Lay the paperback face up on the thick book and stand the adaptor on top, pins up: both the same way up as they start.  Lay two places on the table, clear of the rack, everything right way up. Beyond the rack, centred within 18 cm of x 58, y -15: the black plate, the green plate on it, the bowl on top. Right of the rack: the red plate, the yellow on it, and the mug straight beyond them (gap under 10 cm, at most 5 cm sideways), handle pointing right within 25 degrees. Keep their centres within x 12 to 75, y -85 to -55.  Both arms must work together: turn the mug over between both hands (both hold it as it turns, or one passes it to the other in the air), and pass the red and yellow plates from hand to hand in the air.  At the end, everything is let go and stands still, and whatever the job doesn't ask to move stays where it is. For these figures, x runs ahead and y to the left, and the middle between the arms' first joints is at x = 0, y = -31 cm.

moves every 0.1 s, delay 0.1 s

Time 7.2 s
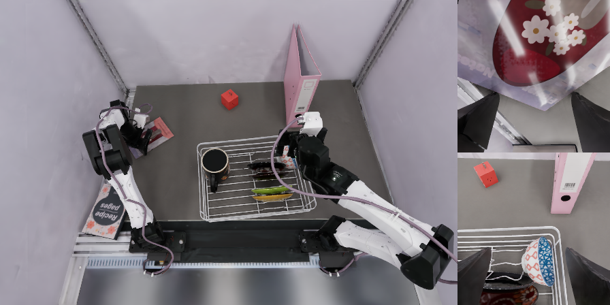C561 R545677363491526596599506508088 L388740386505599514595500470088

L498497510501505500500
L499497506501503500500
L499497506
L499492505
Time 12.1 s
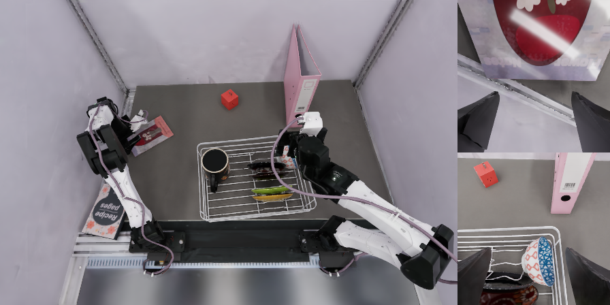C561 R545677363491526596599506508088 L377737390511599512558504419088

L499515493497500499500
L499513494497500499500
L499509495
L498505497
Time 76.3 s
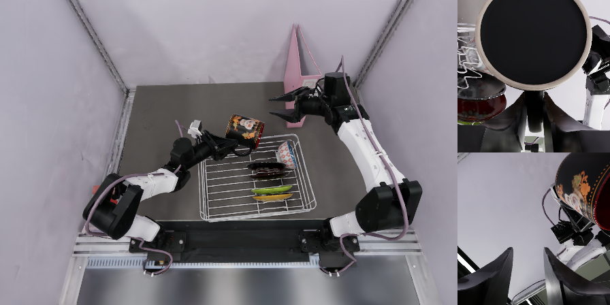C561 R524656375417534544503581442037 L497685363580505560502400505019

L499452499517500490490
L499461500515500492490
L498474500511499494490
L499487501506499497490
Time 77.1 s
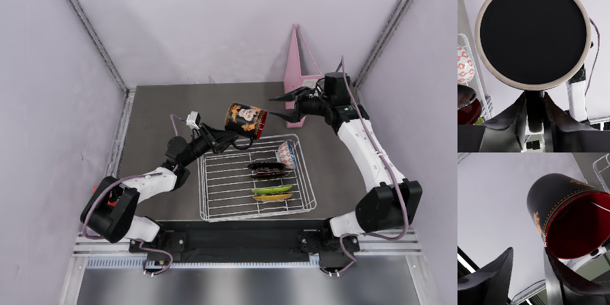C561 R524656375417534544503581442037 L497671362580486558491401489019

L500505502
L500505502
L500504501
L500504501
L500504501
L500504501
R500501495500505501500 L500504501
R500502491500510502500 L500504501
R500505482501520504500 L500504501
R499504477502528506500 L500504501
R490505488503527507500 L501504501
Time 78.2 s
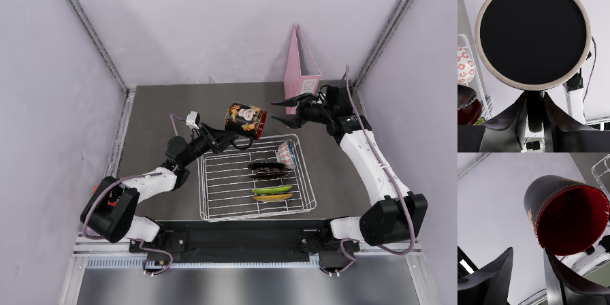C561 R525658371422534553496581441037 L497671362580486558491401489019

R485503505504525507500 L501504501
R484504527503519506500 L501504500
R483512537500514503500 L501504500
R484513536499509502500 L501504500
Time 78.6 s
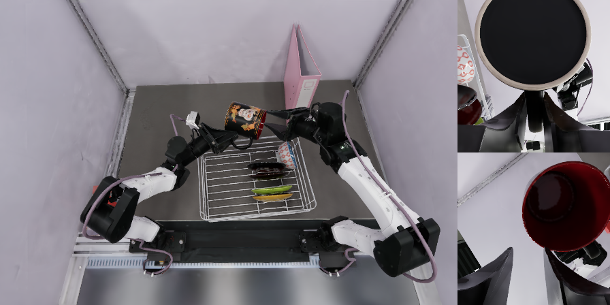C561 R520659367432528567481582446037 L497671362580486558491401489019

R483511531500506501500 L500503500
R483504524502503501500 L500503501
R484498519504501502500 L500502501
R488493514504501502500
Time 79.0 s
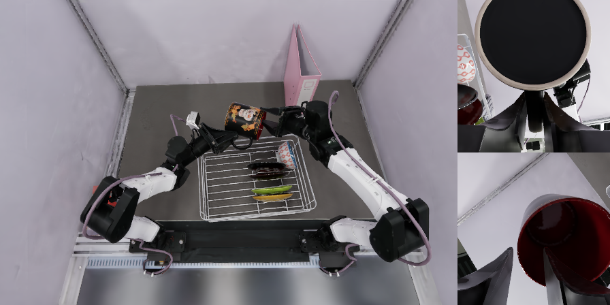C561 R517664374436531570479581445037 L497672362580487558492401489019

R491492510504500502500
R492493507503500502500
R492493506503500501500
R493495506
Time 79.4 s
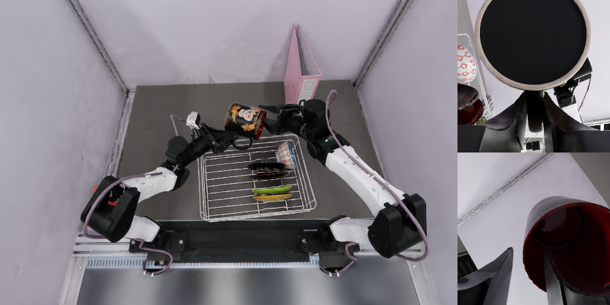C561 R516664376436530571478581446037 L497672363580488558492401490019

R493495505
R494497505
R496498503
R498499502
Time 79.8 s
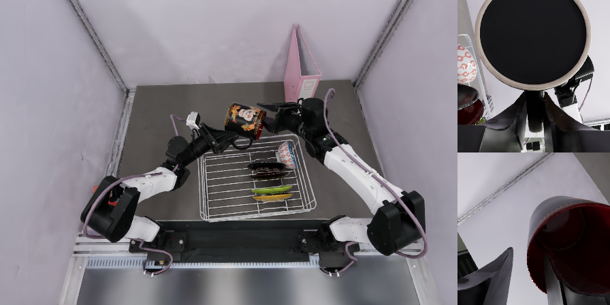C561 R514663377436528572478582447037 L497672363580488558492401490019

hold
hold
hold
hold
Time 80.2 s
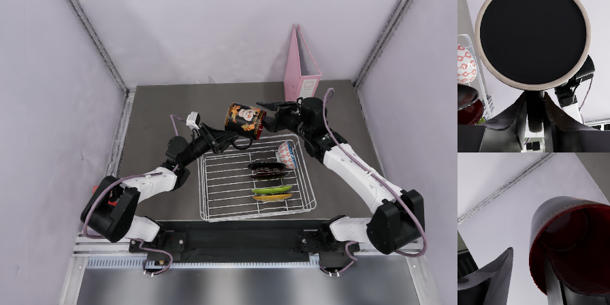C561 R514662378436528572477582448037 L497672363580488558492401490019

hold
R500501499499500500464
R500501499499500500464
R500501500500500500475
R501499499499500502493 L500503499
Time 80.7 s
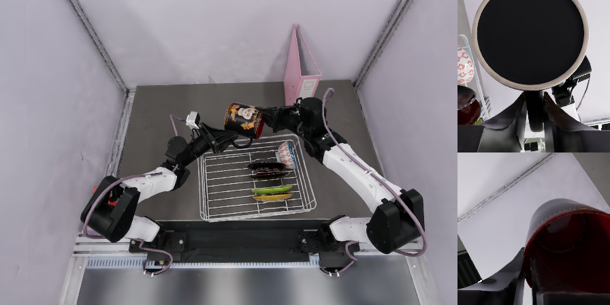C561 R514663378437528572478583449008 L497671363580486559490401490020

R501499499499500502494 L500503499
R501499499499500501494 L500503499
L501503499
L500503499
L500503499
L500503500
L500503499
L501503499
L500503499
L500503499
L500503500
L500503500
L500503500
L500503500
L500503500
L500503500500499501514
L500502500500499501513
L493504495500500501513
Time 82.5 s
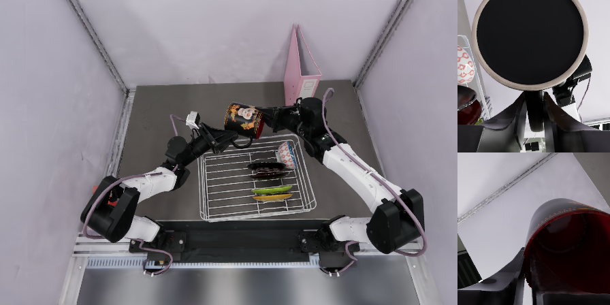C561 R514664378437530572477581447006 L497671362580486558492401487026

R498493499505498500500 L486506492494500498500
R497491499508497499500 L473510482492501498500
R498490500509498499500 L463513473492503499500
R506494504511496494496 L478520476498513510500
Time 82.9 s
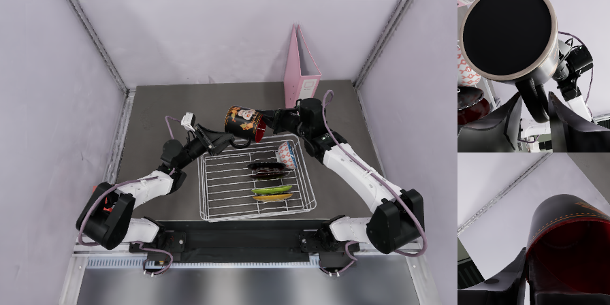C561 R514666377437533570477578442005 L492671359579484559496402479033

R513497508512494490496 L500527481504523522500
R533501514517487478496 L524542488507533534500
R551506520520481467496 L534552492508538540500
R567506523524474458496 L535556491510540541500
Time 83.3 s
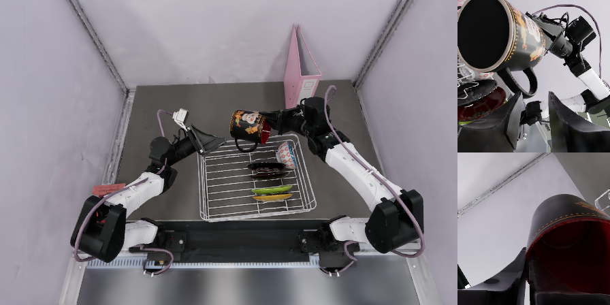C561 R520669378437536568492585447005 L490669356589488545510411456033

R574504519526468453496 L534562486510541540500
R576507510524461452496 L534565480510543539500
R576514501521456452496 L531567476510543538500
R576526497517452453496 L527567475511545538500
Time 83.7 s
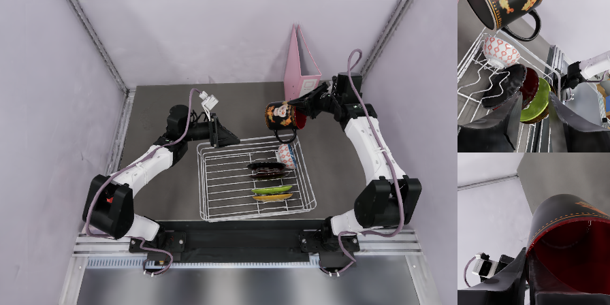C561 R546669390443548567539587470005 L501675359598512515520437425033

R578536496515450454496 L525566473513547539500
R580547498514449456496 L522565470513550539500
R581554500514447457496 L518565467514553541500
R578563503514445458496 L512562466512550541500
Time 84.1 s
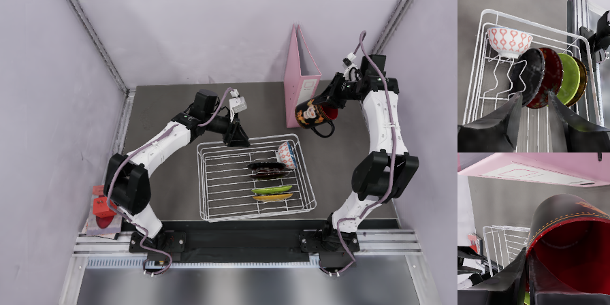C561 R569676396446563556576565501005 L511683360593535493506463407033

R575568507514443458496 L506560465510547540500
R567572511514442457496 L497554463504538537500
R561573514515442455496 L489547461498530533500
R545569510512451462496 L479539461490517528500
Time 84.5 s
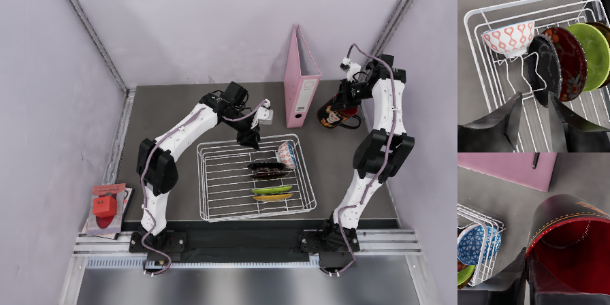C561 R589694402450575543585532543005 L521692360577558475477489403033

R532561505509462471497 L473529465484506523500
R519542500506475482496 L474521471482499519500
R511531498503484489496 L480517475481496516500
R507518498501491493496 L484516476481494514500
